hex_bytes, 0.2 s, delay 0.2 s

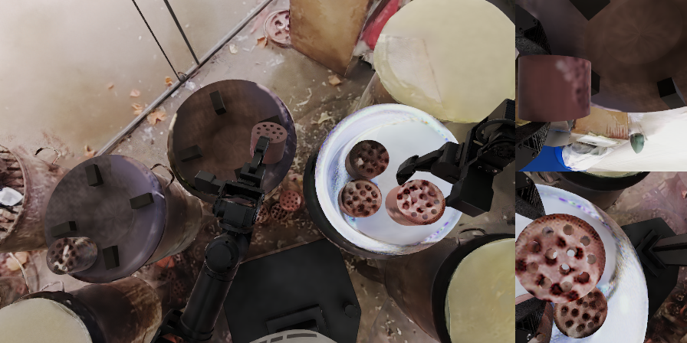R 310 689 73, -15 94 -30, -87 2 49, 92. L -52 786 223, 23 59 78, 17 -81 56, 78. Camera 857, -10 98 19, 100 10 0

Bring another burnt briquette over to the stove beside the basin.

78C80C96C8157F07A97358037AD7DE7F380280002C
